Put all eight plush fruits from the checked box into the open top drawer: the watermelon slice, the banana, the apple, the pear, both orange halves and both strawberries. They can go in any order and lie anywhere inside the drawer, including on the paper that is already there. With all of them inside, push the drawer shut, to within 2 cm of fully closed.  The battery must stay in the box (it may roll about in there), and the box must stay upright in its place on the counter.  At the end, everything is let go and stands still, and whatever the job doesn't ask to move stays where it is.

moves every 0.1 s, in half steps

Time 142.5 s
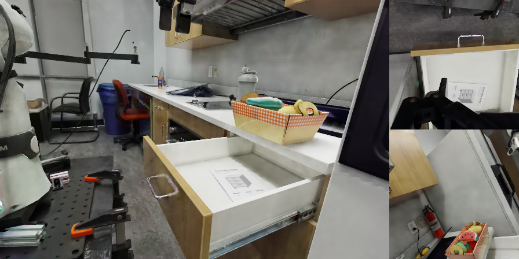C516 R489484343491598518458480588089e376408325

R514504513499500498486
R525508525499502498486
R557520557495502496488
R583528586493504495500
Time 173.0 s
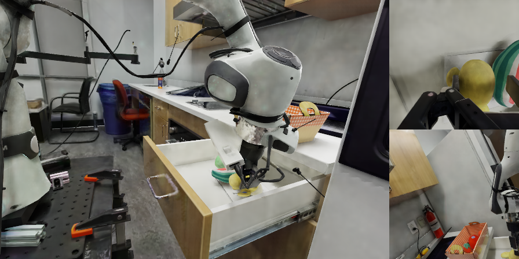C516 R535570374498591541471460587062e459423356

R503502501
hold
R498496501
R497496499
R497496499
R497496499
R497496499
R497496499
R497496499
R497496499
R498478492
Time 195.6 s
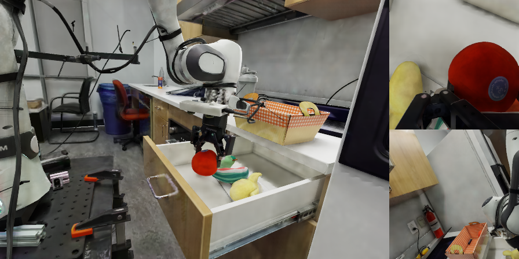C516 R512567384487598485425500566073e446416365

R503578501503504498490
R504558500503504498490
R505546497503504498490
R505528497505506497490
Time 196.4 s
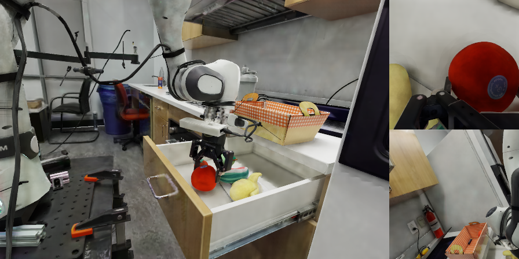C516 R513578384487598486425500566083e453422369

R500500496503504498510
R499500494
R497500495
R494500494
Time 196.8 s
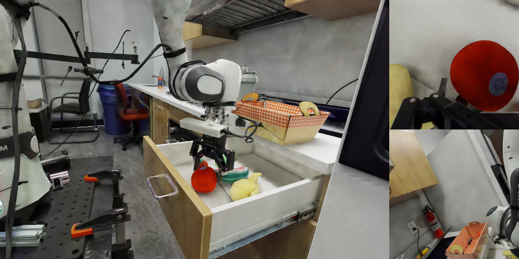C516 R513578384488598487426499567089e453422369

R495500496
R495498496
R496498497
R499496498
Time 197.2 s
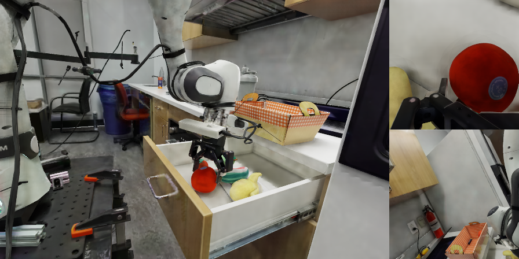C516 R513578384488598487426499567089e453422369

R500496500
R500496500
R500496500
R500496500
R500496500
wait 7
R501482502
R505464504
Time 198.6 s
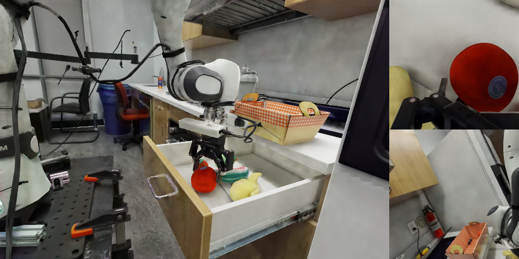C516 R513577384488599488426500567089e452421368

R507422508503506501500
R506384510504510503500
R502348508511530503500
R499324507519550505500
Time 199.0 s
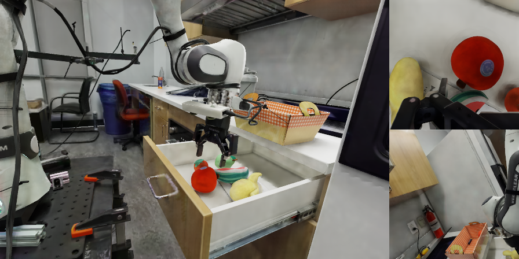C516 R515565385488599490429498570089e446416364

R495314503525564507500
R492312498527570508500
R494318497527572508500
R500326500527574508500
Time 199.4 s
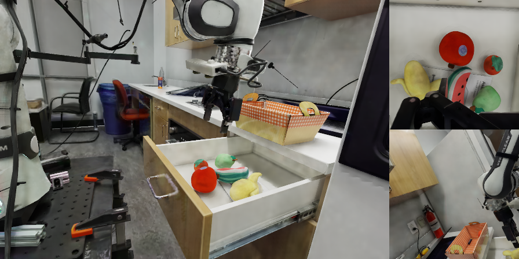C516 R516538387485598509454485588089e432406352

R509352509525572509500
R519378514521568509500
R530412517517556509481
R539436520512548509481
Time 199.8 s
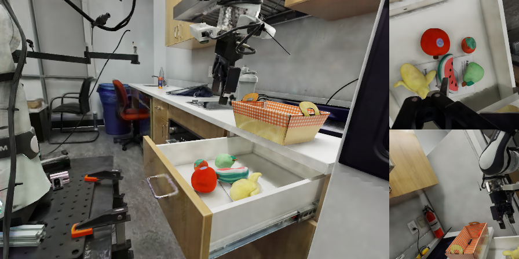C516 R518515390489595529487469594081e421402343

R563448534512546509483
R585452544513548511493
R618462562515552510500
R646478576516554512500
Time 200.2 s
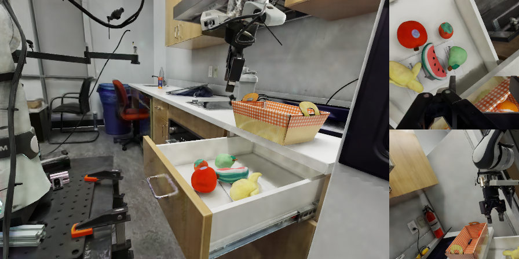C516 R526507396494592539506461592069e421402344

R667502585516552512500
R680522592514552513500
R682546600513552511500
R678560609513552511500
